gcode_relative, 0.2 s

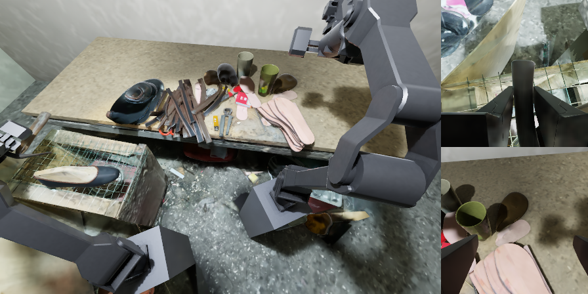R 288 -438 280, 61 -46 -65, -60 -80 0, 85. L 456 566 74, 45 43 -78, 74 -68 5, 15. Camera -54 6 555, 48 -19 -86, -37 -93 0

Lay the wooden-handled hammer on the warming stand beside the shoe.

T1 G91 G1 X0.0 Y0.0 Z0.0 A0.0 B0.0 C0.0 S85.6
T2 G91 G1 X1.0 Y2.6 Z-38.0 A0.1 B0.3 C-0.2 S0.0
